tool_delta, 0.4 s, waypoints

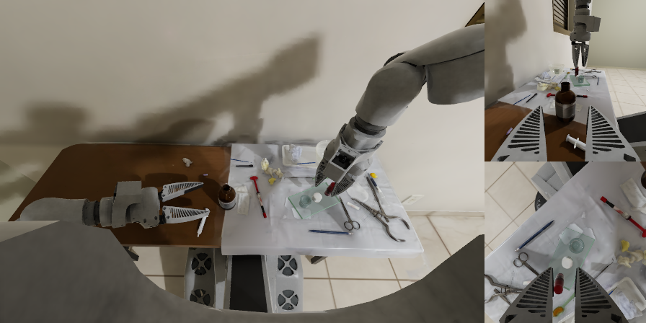R 257 501 293, 1 100 -1, -74 1 67, 41. L -111 515 259, 92 28 29, 30 0 -95, 82. Base. Head 0 52. Camera 593, 1 79 61, 100 -1 0

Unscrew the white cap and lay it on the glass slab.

R497505464498499500502 L500500500500500500502 B500500500 E500500
